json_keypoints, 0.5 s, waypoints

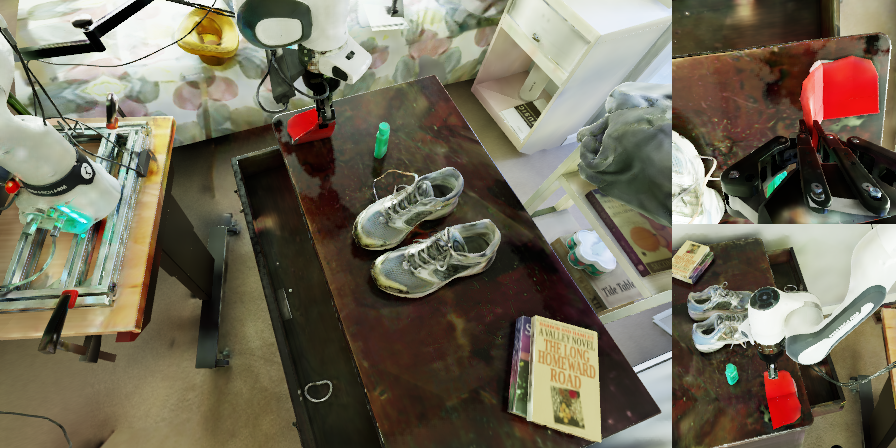R 563 107 108, -2 2 -100, -17 99 2, 9. Camera 568 -474 731, 2 46 -89, 100 -4 -1
{"arm": {"points": [565.4, 105.4, 228.2, 565.4, 93.1, 107.9, 560.6, 121.6, 108.5]}}

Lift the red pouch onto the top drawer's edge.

{"arm": {"points": [583.6, 28.5, 169.5, 585.1, 18.7, 49.5, 581.5, 38.4, 49.5]}}
